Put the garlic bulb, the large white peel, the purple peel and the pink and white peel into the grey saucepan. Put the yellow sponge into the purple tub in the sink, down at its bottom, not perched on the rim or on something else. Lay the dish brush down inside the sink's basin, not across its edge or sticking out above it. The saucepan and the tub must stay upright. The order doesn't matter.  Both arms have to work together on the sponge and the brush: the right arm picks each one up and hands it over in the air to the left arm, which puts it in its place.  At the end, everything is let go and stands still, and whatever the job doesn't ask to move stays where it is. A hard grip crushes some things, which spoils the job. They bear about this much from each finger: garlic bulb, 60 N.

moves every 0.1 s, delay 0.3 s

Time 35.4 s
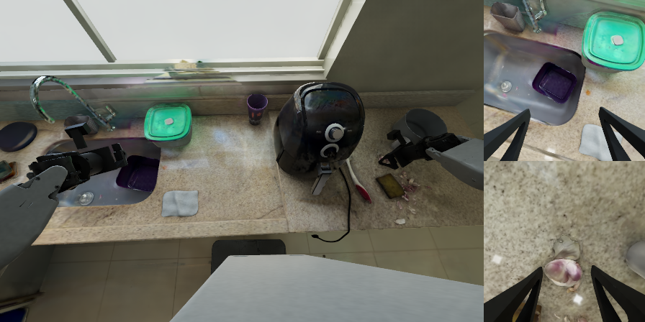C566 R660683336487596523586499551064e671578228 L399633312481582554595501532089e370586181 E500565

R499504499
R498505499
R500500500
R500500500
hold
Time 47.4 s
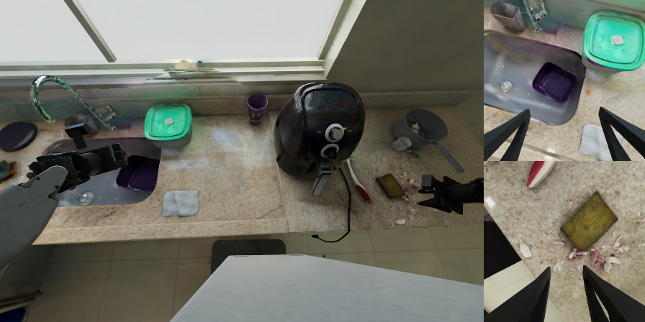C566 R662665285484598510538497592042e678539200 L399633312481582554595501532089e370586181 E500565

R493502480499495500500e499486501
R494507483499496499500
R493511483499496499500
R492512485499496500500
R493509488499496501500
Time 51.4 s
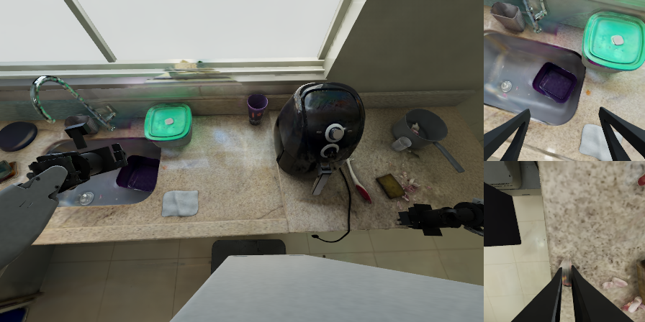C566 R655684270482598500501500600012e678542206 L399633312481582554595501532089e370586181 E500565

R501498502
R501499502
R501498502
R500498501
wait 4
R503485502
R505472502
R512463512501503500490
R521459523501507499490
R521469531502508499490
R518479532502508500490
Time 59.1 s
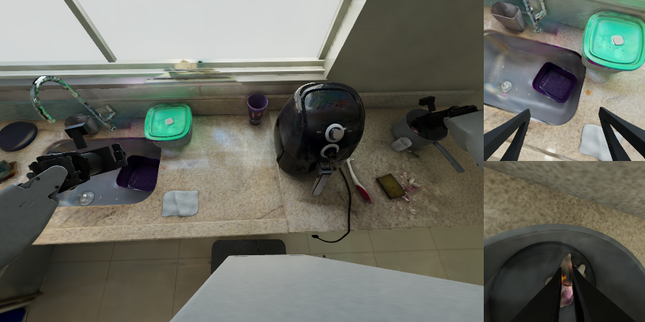C566 R704677380512586549594475521028e652591263 L399633312481582554595501532089e370586181 E500565

hold
hold
R499485498
R499472496
R500457492
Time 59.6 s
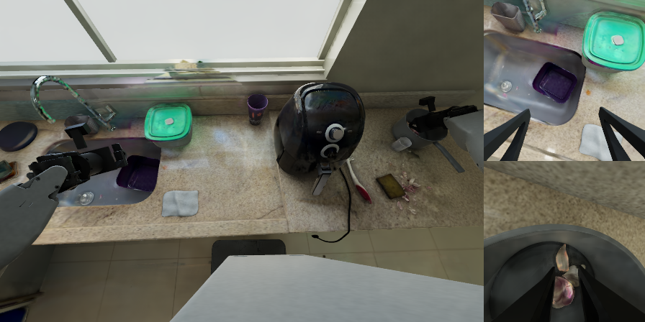C566 R704677380512586549594475521030e654589261 L399633312481582554595501532089e370586181 E500565

R509448485
R510452475500504499507
R506462469500507500507
R500482462498511503505
R498494459497514504500
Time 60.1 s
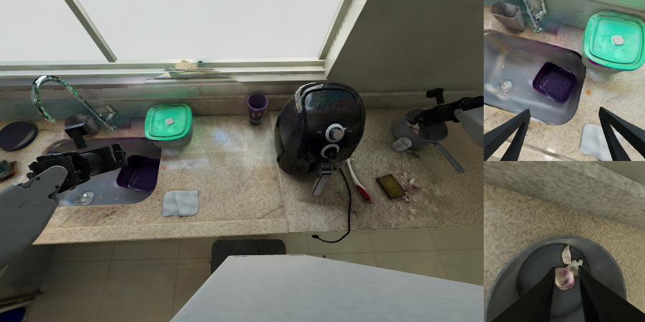C566 R700662378511586550595476521032e661583253 L399633312481582554595501532089e370586181 E500565

R497502458498514504500
R494507458498513504500
R498507467497509503500
R499506467497509503500
R499502465499512503500
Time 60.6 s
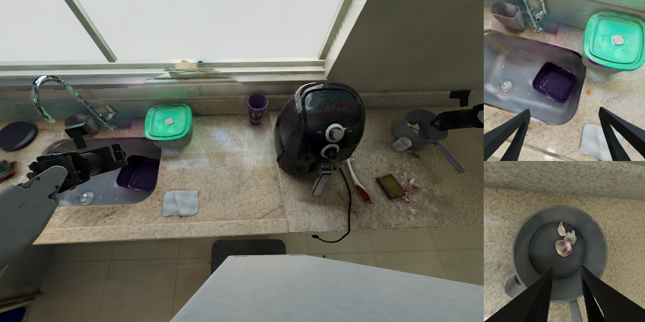C566 R699655361516587546599483497037e672572235 L399633312481582554595501532089e370586181 E500565

R499499471499509502500
R502502468498509502500
R500503466499513503500
R495503472499509503500
R498504468498509502500
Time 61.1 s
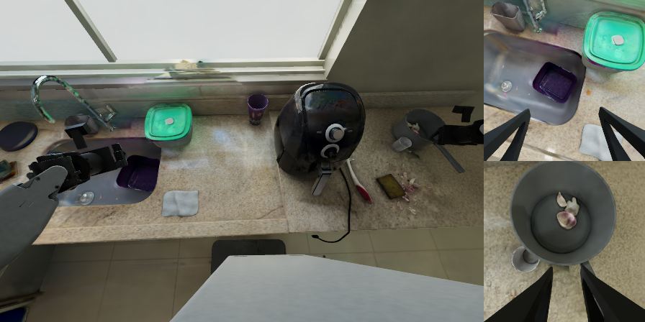C566 R699657347519589541598488483037e675565226 L399633312481582554595501532089e370586181 E500565

R499503466499513503500
R500499474499509502500
R502501473498509502500
R499503470499513503500
R495505464499512503500
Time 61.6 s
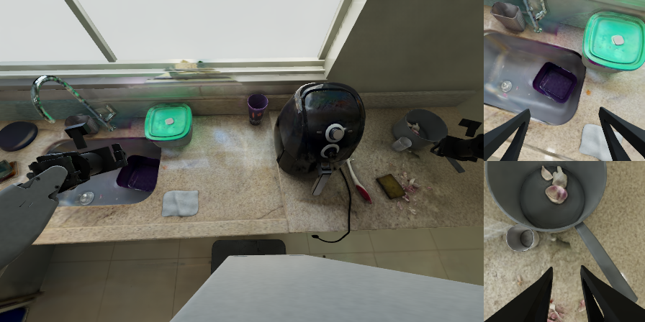C566 R696660333520591536593494464037e677556220 L399633312481582554595501532089e370586181 E500565

R497508459498508502500
R500505465499505501500
R499504467500506501500
R497506468500507502500
R497507469499506502500
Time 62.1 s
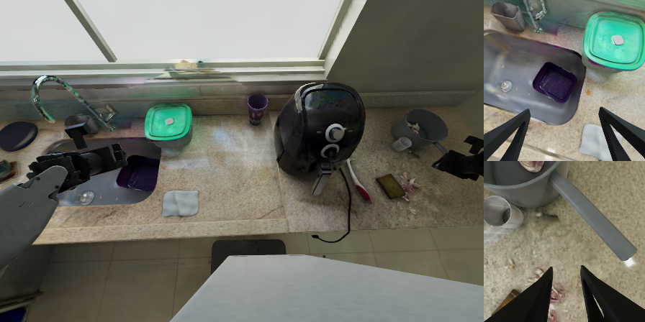C566 R694664318521593531586498449037e678547216 L399633312481582554595501532089e370586181 E500565

R500503481499503501500
R501505489500503500500
R501509491500503500500
R500512490500503501500
R500511489499503501500
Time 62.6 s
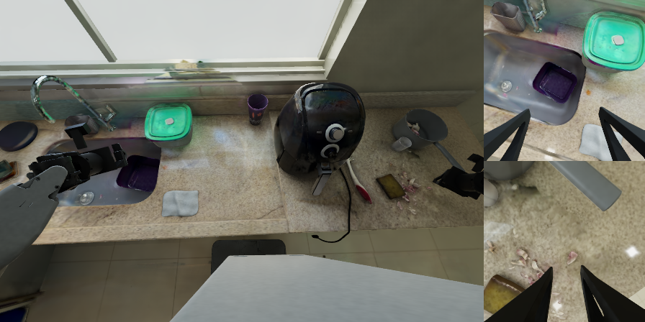C566 R694668304522593528580499441037e678541212 L399633312481582554595501532089e370586181 E500565

R500508493
R500507498
R501507501
R502508501
R501508501
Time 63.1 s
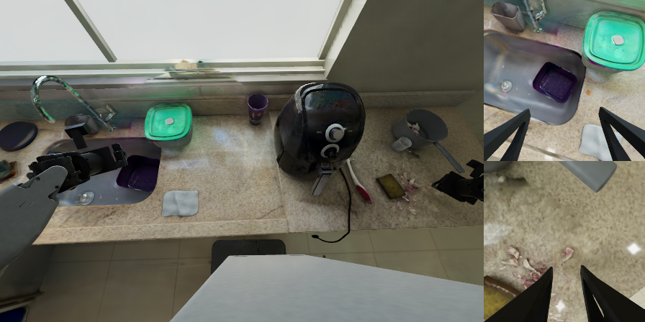C566 R694672301522594527578500438037e678541212 L399633312481582554595501532089e370586181 E500565

R501507501
R500504501
hold
hold
hold
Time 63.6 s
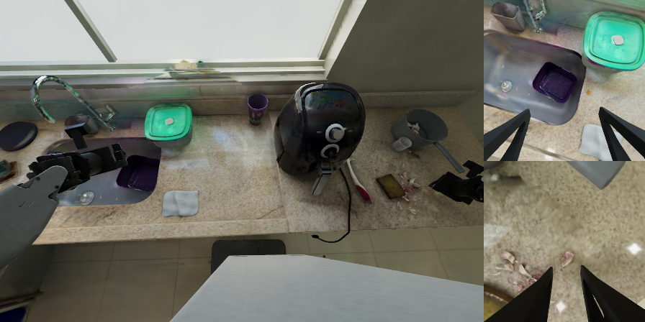C566 R694675302522594527578500438037e678544213 L399633312481582554595501532089e370586181 E500565

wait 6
R501500500500508501500
R501501501500515501500
R500502502500518500500
R498503505501515498500
R498500506502508499500
R500497506501507500500e499514490
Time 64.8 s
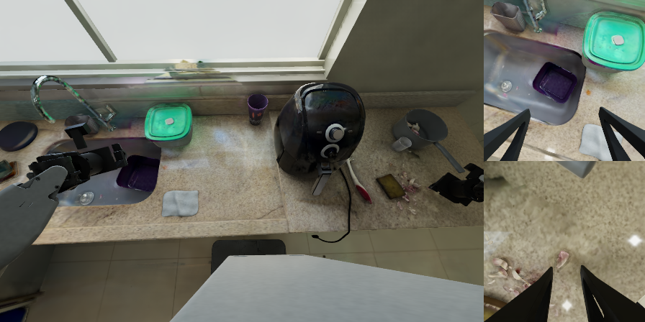C566 R695677300525594523569499428037e678546214 L399633312481582554595501532089e370586181 E500565

R501495511502507501500e499514492
R501497512502506501500e499516493
R501500513502506501500e499516496
R501504511502505501500e499516499
R501506512502505501500e499516502
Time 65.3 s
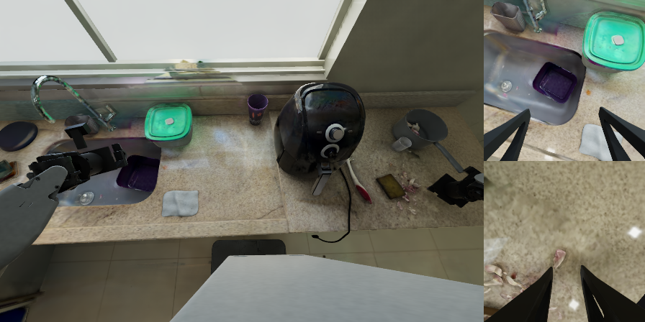C566 R695678300527594521563499422037e678549213 L399633312481582554595501532089e370586181 E500565

R502506514502504501500e499515504
R502507515502504501500e499514506
R503508515502503501500e499513508
R503508515501503501500e499512510
R503507516e499510511
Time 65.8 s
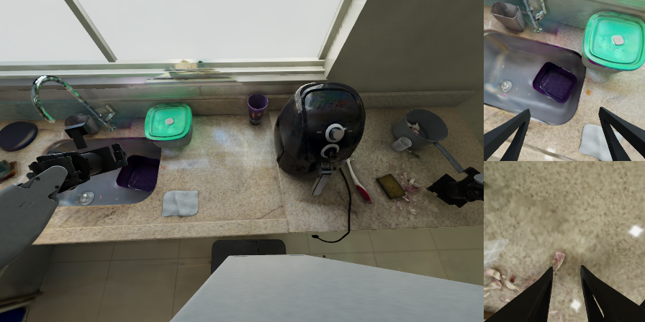C566 R696680299527594520561499421037e678551212 L399633312481582554595501532089e370586181 E500565

R502503515502502501463e499507509
R500499514502502501463
R502498510501502500477
R505497504500503499493
R506497503501503499493
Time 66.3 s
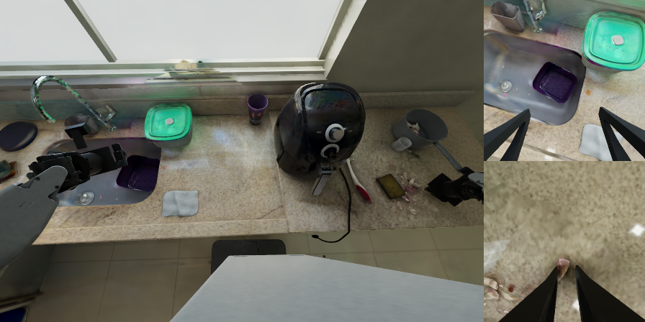C566 R695683303526594521561501421008e678555214 L399633312481582554595501532089e370586181 E500565

R504498502501502500493
hold
hold
hold
hold
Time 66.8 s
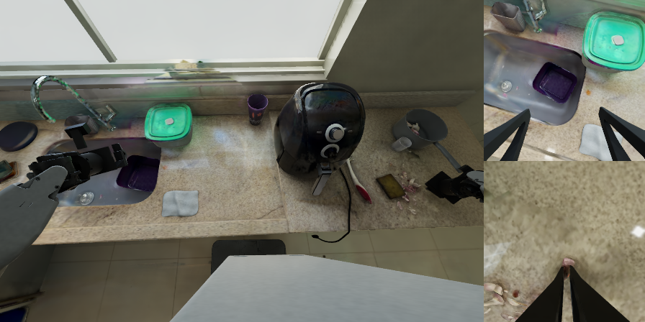C566 R696683303528594522560500420008e678555215 L399633312481582554595501532089e370586181 E500565

R497485497500500500493
R493473495
R493461508501499500493
R500456521502499499493
R504464531503498498493
R504473534503498499493e500496512
R502482530501498500493e500498516
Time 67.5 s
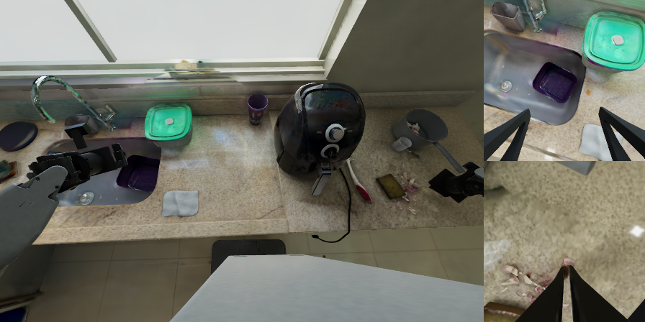C566 R694674304528594521561500421008e678553211 L399633312481582554595501532089e370586181 E500565

R502487530499497500493e500501519
R505487533499497499493e499505522
R504489532
R502493530500497499493
R504492531500496498493
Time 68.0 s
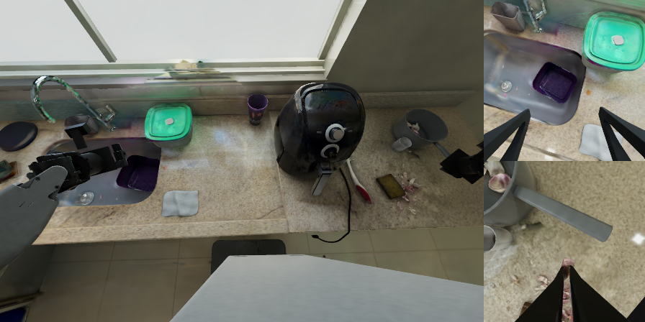C566 R697661321530592526564501423008e678552215 L399633312481582554595501532089e370586181 E500565

R505490532502497498493
R503488537503497499493
R504491538502496499493
R504493535502496498493
R503494538502496499493
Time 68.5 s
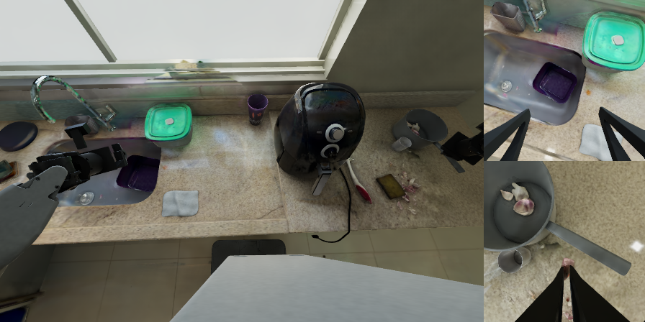C566 R699657333531591528567500426008e677556223 L399633312481582554595501532089e370586181 E500565

R504495538502496499493
R504496537502496498493
R503496537503496498493e491519524
R504497538502496499493e489521525
R506501535502496499493e488521526
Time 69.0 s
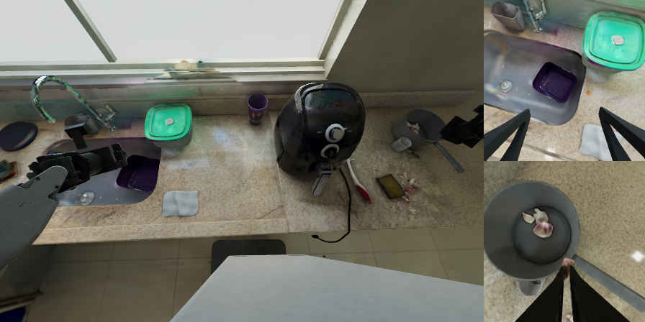C566 R703655351532589533572500431008e674562235 L399633312481582554595501532089e370586181 E500565

R506517530500496498493
R502522529500495498493
R499515531501496499493
R500519525
R503525520
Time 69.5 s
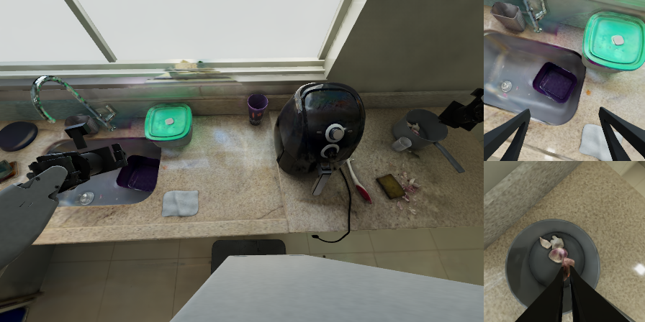C566 R707654367533586538576500435008e669570246 L399633312481582554595501532089e370586181 E500565

R503526514
R498526510
R498522506
R498518504
R500515502
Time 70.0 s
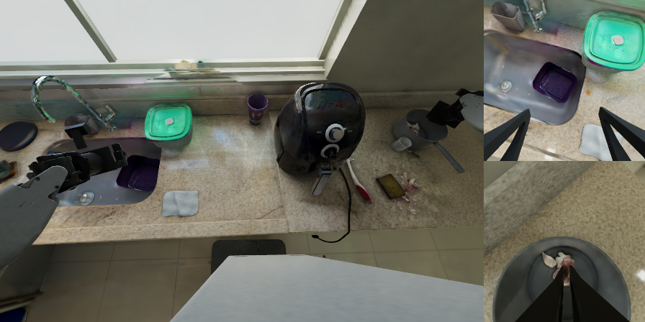C566 R709666377532586540578500437008e660578259 L399633312481582554595501532089e370586181 E500565

R500512502e491511506
R500507501e494508503
R497509500
R498509500
R499508501
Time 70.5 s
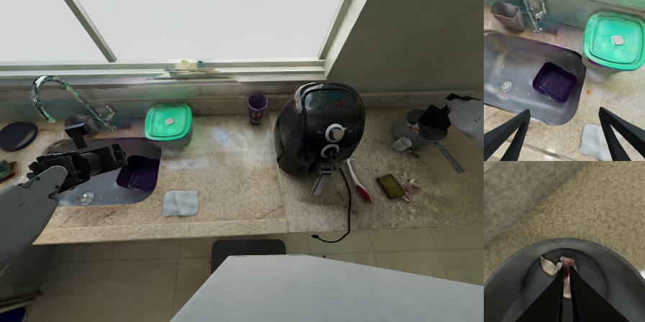C566 R710672378533586540578500437008e656583263 L399633312481582554595501532089e370586181 E500565

R498507502
R498507502
R498505501
R498502500
hold
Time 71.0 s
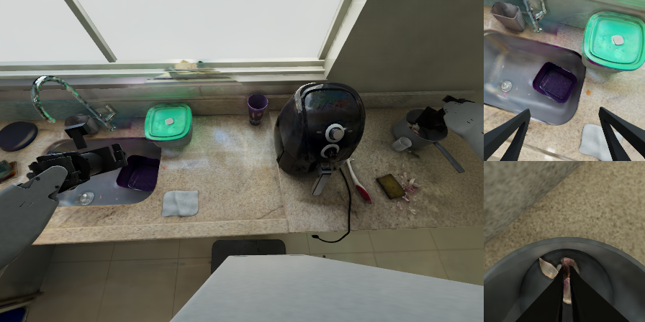C566 R710675379532586540578500437008e654585265 L399633312481582554595501532089e370586181 E500565

hold
hold
R500499500500500500525
R500499500500500500525
R500499500500500500520
hold
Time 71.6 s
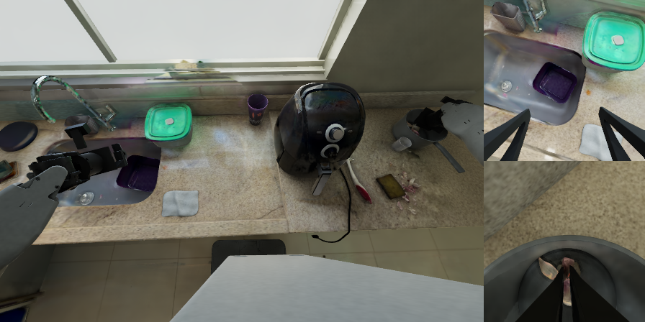C566 R709677379532586540578500437009e653586266 L399633312481582554595501532089e370586181 E500565

hold
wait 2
R498485499
R497472497
R494457495
R502446489
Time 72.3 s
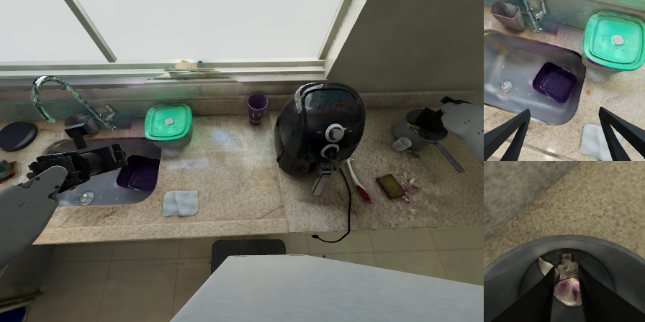C566 R709677379532586540578500437030e654585265 L399633312481582554595501532089e370586181 E500565

R500449480500498499540
R493459474499494500540
R486476469497489501540
R484489465496486501523
R492496476497490500512
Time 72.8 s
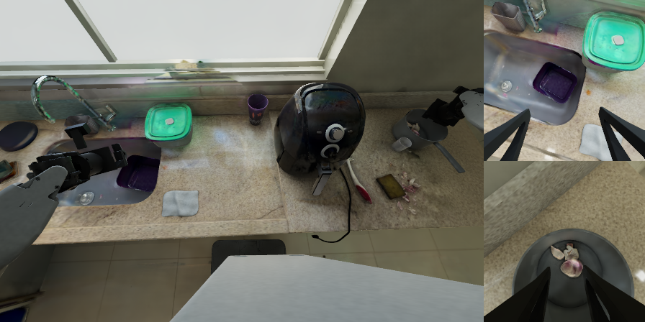C566 R703657374530586541581500441063e665575252 L399633312481582554595501532089e370586181 E500565

R491500475497491500500
R490500472497490499500
R482500476498490501500
R488502470496490500500
R488501468496489499500
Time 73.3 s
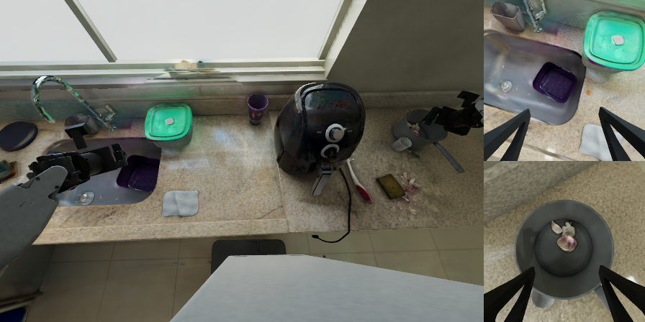C566 R695655361520589542591499459085e672566239 L399633312481582554595501532089e370586181 E500565

R489500472497490500500
R487501472497490500500
R484502470497488500500
R485502473497490501500
R489501471497491500500
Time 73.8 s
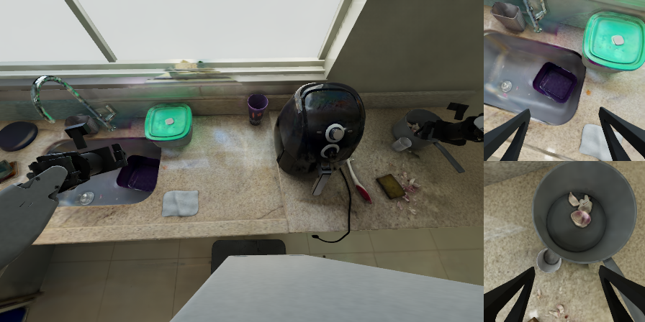C566 R688657348513591540597497476085e676560229 L399633312481582554595501532089e370586181 E500565

R487501470497489499500
R487500474497490500500
R487502473496490500500
R484502471496487500500
R487501476497490501500
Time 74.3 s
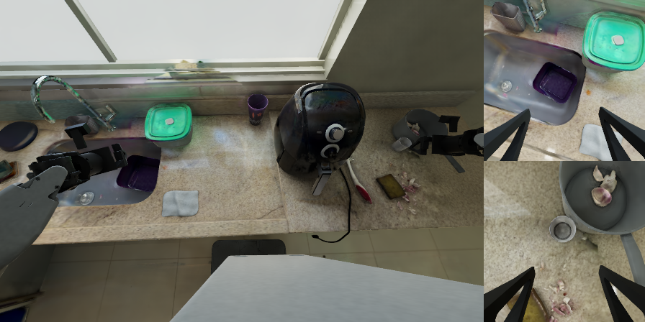C566 R680659336505593537600497495085e677556221 L399633312481582554595501532089e370586181 E500565

R489503474497492500500
R487503472498491500500
R486502475498492501500
R487504473498494500500
R485505472498494499500
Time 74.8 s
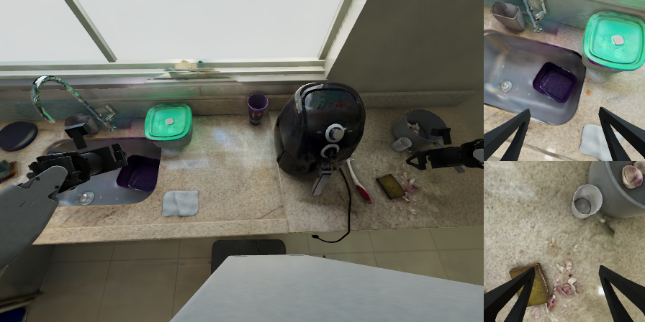C566 R672662323497595532599498515085e678551215 L399633312481582554595501532089e370586181 E500565

R484504472499494500500e500482491
R484506470498494501500e500482493
R482509467498493500500e500483493
R481512461497492500500
R487509469496495500500
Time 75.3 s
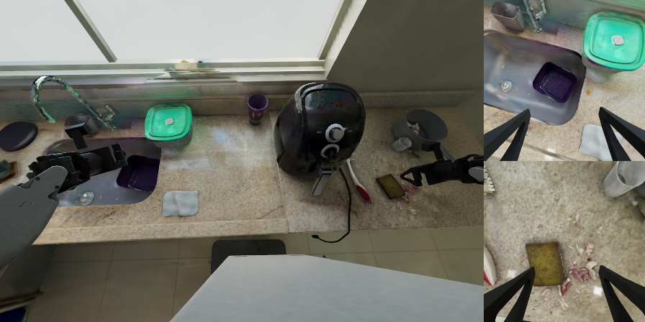C566 R665664312494595529597499524085e678547210 L399633312481582554595501532089e370586181 E500565

R493508484498497500500
R495507496500497500500
R494509494
R494509493500498500500
R494508494
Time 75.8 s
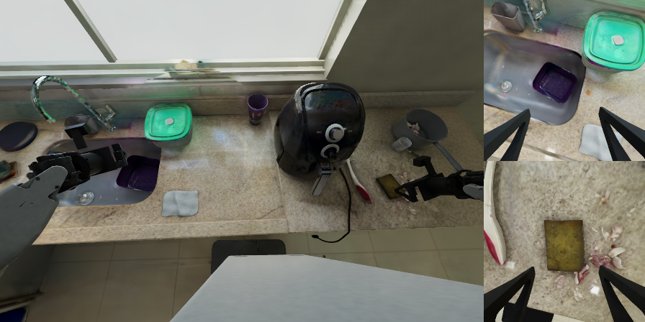C566 R659669300491596526594500533085e678543208 L399633312481582554595501532089e370586181 E500565

R496507498
R497506501
R498507503
R498507503
R499507503
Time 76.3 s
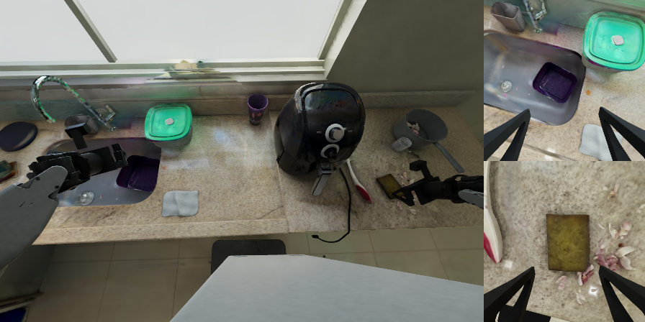C566 R658673298491596526594500535085e678544208 L399633312481582554595501532089e370586181 E500565

R500504501
hold
hold
hold
hold
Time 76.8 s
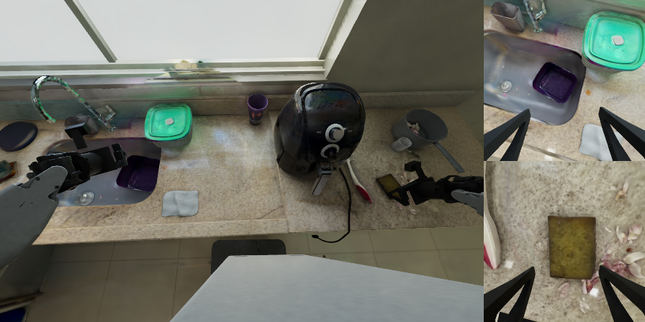C566 R656676299490596526594500535085e678546210 L399633312481582554595501532089e370586181 E500565

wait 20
R502500501499501500496
R503502502
R503503503
R501503503
R500504502
R499505502
R498505501
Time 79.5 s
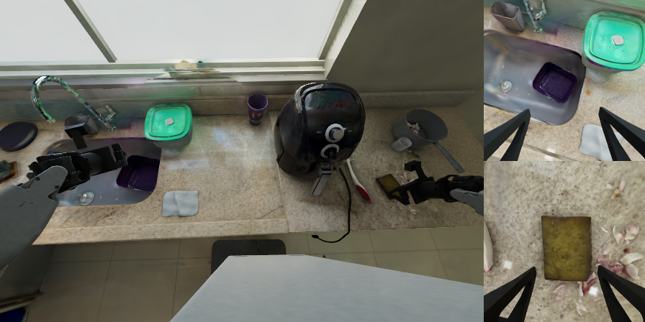C565 R658677299492596525594499534082e678547211 L399633312481582554595501532089e370586181 E500565

R498505501
R498505502
R499505502
R499505502
R499505501
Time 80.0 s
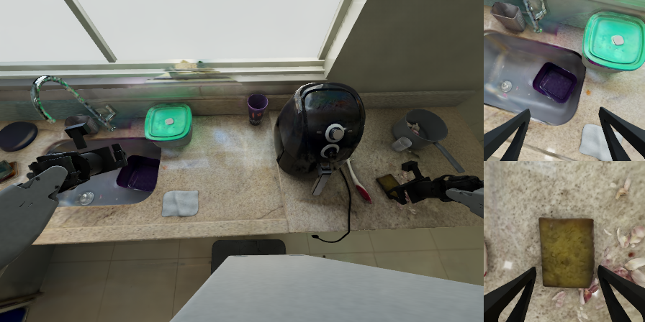C565 R658680300491596525594500534082e678550212 L399633312481582554595501532089e370586181 E500565

R499505501
R499503500500501500460
R500500501500501500460
R500499500500501500460
R500499500500500500460
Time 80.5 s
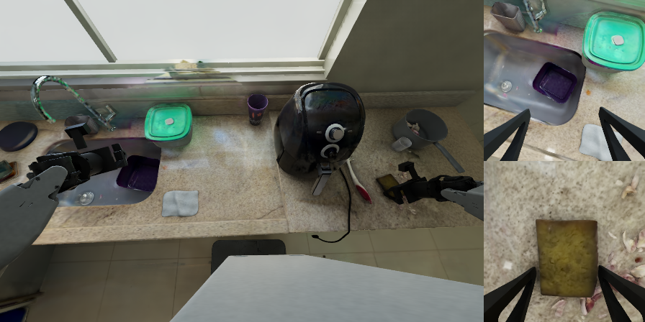C565 R658683301491596525594500534075e678552214 L399633312481582554595501532089e370586181 E500565

R500498500500500500460
R499499500500500501460
hold
hold
hold
